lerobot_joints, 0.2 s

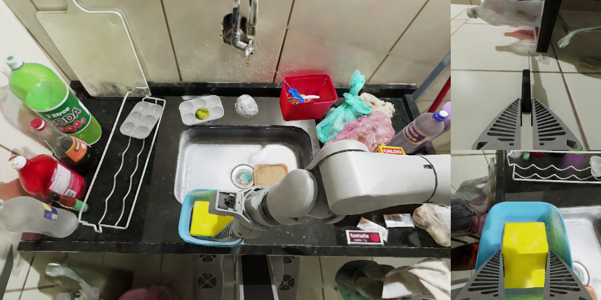R joints -2 -32 -88 -122 93 -65 -11, 355 116 81, 5 44 -90, 100 -10 1, 85. L joints 161 -7 -29 -109 47 -2 45, 56 635 63, 69 72 -4, 0 -6 -100, 20. Camera 242 97 735, 44 1 -90, 1 -100 -1
{"right_j1.pos": -1.6, "right_j2.pos": -32.0, "right_j3.pos": -88.4, "right_j4.pos": -121.8, "right_j5.pos": 92.8, "right_j6.pos": -65.1, "right_j7.pos": -11.3, "right_grip.pos": 71, "left_j1.pos": 160.7, "left_j2.pos": -7.2, "left_j3.pos": -29.2, "left_j4.pos": -109.4, "left_j5.pos": 47.4, "left_j6.pos": -1.9, "left_j7.pos": 45.2, "left_grip.pos": 16}

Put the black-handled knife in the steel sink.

{"right_j1.pos": -1.7, "right_j2.pos": -32.0, "right_j3.pos": -88.4, "right_j4.pos": -121.7, "right_j5.pos": 92.3, "right_j6.pos": -64.9, "right_j7.pos": -11.2, "right_grip.pos": 66, "left_j1.pos": 160.7, "left_j2.pos": -7.2, "left_j3.pos": -29.2, "left_j4.pos": -109.3, "left_j5.pos": 47.4, "left_j6.pos": -1.9, "left_j7.pos": 45.2, "left_grip.pos": 7}
